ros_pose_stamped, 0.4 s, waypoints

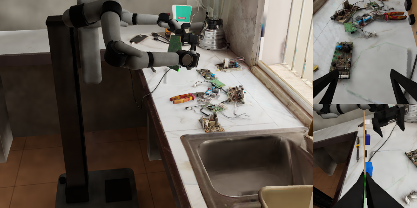R 453 -126 171, -15 96 -23, 96 9 -28, 2. L 536 113 119, 14 -86 -49, -99 -16 -1, 83. Base. Camera 81 -1849 814, 13 88 -45, 99 -15 0
right_pose: {position: {x: 0.4532, y: -0.1262, z: 0.1713}, orientation: {x: -0.589, y: -0.516, z: -0.331, w: 0.526}}
right_gripper: {position: 0.0023}
left_pose: {position: {x: 0.5361, y: 0.1125, z: 0.1189}, orientation: {x: 0.656, y: -0.562, z: 0.384, w: 0.325}}
left_gripper: {position: 0.0828}
base: {forward: 0.0000, left: 0.0000, turn_left: 0.000}

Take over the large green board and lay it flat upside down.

right_pose: {position: {x: 0.4517, y: -0.1250, z: 0.1731}, orientation: {x: -0.550, y: -0.559, z: -0.363, w: 0.503}}
right_gripper: {position: 0.0000}
left_pose: {position: {x: 0.4944, y: 0.1284, z: 0.1321}, orientation: {x: 0.641, y: -0.545, z: 0.412, w: 0.350}}
left_gripper: {position: 0.0844}
base: {forward: 0.0000, left: 0.0000, turn_left: -0.001}
